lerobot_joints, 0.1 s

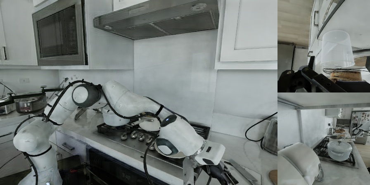R joints -26 44 -26 -84 51 171 -35, 569 -664 66, 46 -57 -68, 78 63 -1, 87. Camera 69 -796 477, 54 83 -17, 84 -55 0
{"j1.pos": -25.8, "j2.pos": 44.2, "j3.pos": -26.1, "j4.pos": -84.3, "j5.pos": 50.9, "j6.pos": 170.6, "j7.pos": -35.2, "grip.pos": 100}

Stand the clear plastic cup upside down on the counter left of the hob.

{"j1.pos": -27.1, "j2.pos": 48.6, "j3.pos": -26.4, "j4.pos": -78.7, "j5.pos": 50.5, "j6.pos": 169.4, "j7.pos": -32.9, "grip.pos": 100}
